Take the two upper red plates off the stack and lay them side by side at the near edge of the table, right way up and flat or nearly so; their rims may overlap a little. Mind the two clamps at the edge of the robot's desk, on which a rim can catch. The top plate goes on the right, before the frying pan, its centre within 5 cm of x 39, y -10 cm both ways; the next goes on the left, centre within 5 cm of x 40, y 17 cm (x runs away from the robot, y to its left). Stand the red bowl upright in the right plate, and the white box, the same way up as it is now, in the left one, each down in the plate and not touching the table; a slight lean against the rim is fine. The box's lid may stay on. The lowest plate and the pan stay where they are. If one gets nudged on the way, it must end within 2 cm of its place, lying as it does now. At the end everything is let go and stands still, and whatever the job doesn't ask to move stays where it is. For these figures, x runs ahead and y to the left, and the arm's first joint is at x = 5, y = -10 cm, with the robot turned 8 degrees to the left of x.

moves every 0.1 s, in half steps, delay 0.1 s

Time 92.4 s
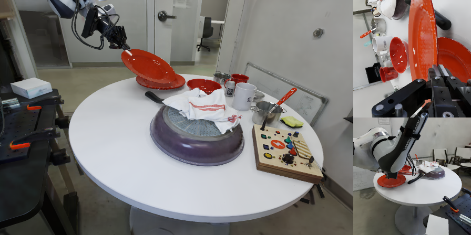C531 R451551470573557463448582523003e376432409

R483488397506530497497
R485488419504524498497
R485488417504524500497
R485488411504528498497
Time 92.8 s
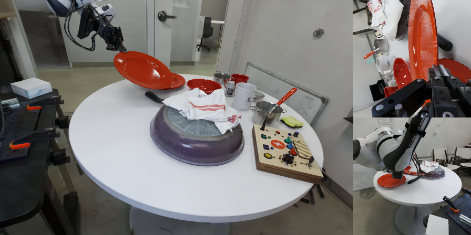C531 R449551458568557454451582529003e376429406

R483488399506532497497
R485488419506524497497
R487486417506524497497
R487486411506526497497
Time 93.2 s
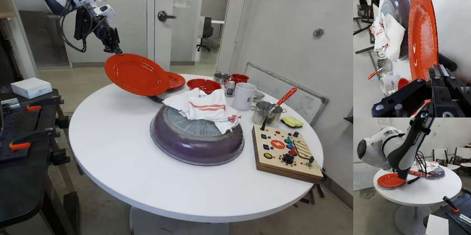C531 R447551446562557446455582535003e377427403

R483486399504532498497
R487486419504524498497
R489486417504526498497
R489486411506528495497
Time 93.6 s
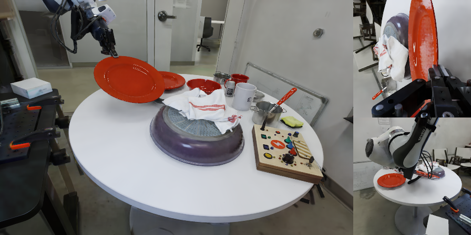C531 R446551435555557439459582540003e378425399

R485486399506532495497
R490486421506524495497
R487490417504528496497
R485494413504532496497
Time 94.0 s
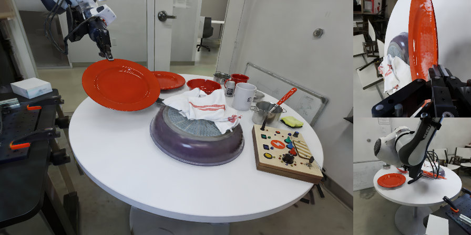C531 R444551423547557432465582545003e379423396

R484498407504534496497
R486516409504532496497
R487534413506528495497
R486540429506524495497
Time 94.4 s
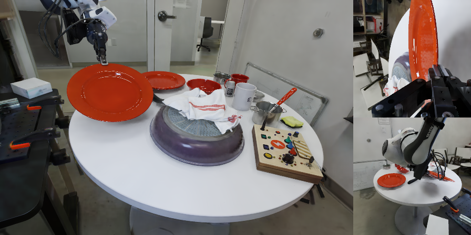C531 R442552411537556426472583549003e381422394

R489562457506516497497
R494582481506510497497
R497598494506506495497
R500580500504504496497
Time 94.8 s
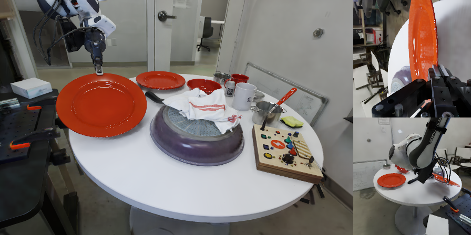C531 R440560404531557424475582551003e383423396

R501584506503504494497
R504588516503504494497
R504572520504504496497
R503582524504504496497
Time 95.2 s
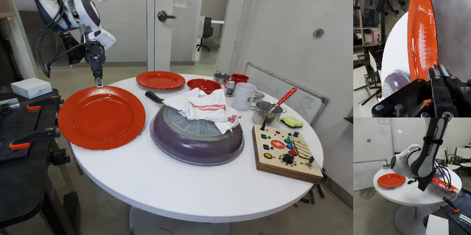C531 R439570403532556424476583551003e384429403

R501588526506504497497
R503578524508504497497
R500580522508504497497
R500578520510504497496
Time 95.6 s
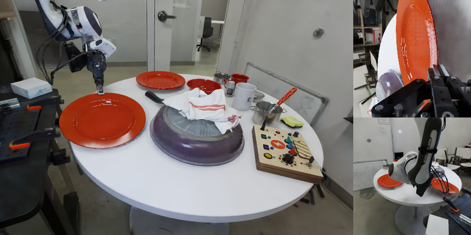C531 R438578406532555423476584549004e385435410

R502566518510504499496
R502562516510506499495
R503558514510506499495
R503550512510506499495
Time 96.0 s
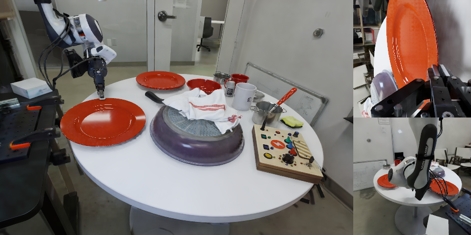C531 R438584407533554423477584549005e386440414

R503542510510504499495
R503536510510504499494
R505526506510504501516
R506518501510504501516
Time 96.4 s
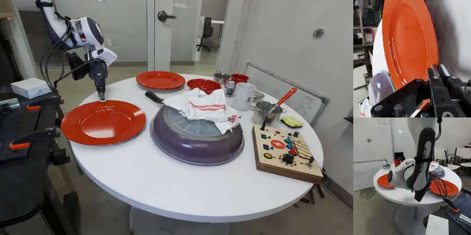C531 R438586407533554423477584549006e387442415

R508508495510504501540
R509494487508504499535
R507494489506502499527
R505494491506502499518
